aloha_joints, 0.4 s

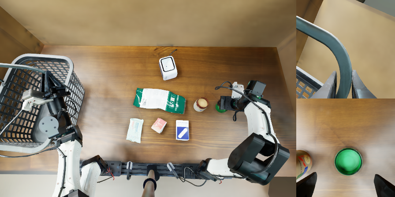R joints -26 96 64 -41 -7 -22, 333 -392 96, 33 -2 -94, -6 -100 0, 89. L joints 25 58 29 51 5 -31, 322 388 392, 87 31 39, 12 -89 44, 21. Camera 55 7 898, 35 2 -94, 3 -100 -1
[0.439, 1.010, 0.504, 0.894, 0.088, -0.540, 0.20, -0.462, 1.669, 1.124, -0.715, -0.129, -0.384, 0.88]

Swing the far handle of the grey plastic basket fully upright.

[0.445, 1.007, 0.489, 0.933, 0.084, -0.544, 0.18, -0.462, 1.669, 1.124, -0.715, -0.129, -0.384, 0.88]
